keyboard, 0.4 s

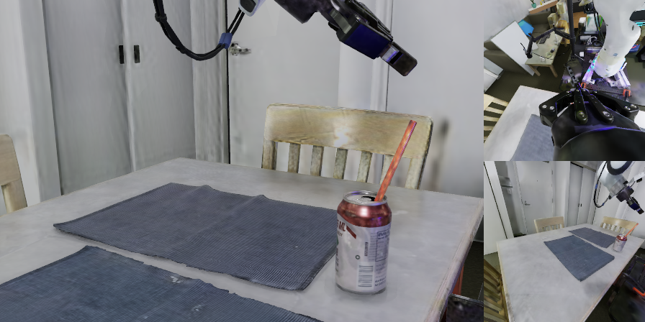R 184 34 620, 79 61 -8, -24 18 -95, 0. Camera 323, 0 23 97, 100 0 0

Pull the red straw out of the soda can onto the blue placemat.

> a25 f23 w19 k5 q5 j7 z54
